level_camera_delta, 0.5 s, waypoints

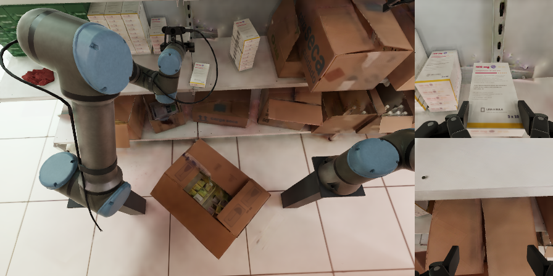R 543 430 602, -2 87 49, 100 1 4, 88. L -129 717 792, 2 50 86, 100 1 -3, 67. Camera 853, -1 91 42, 100 1 0

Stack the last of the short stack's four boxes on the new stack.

L451473571500489500501
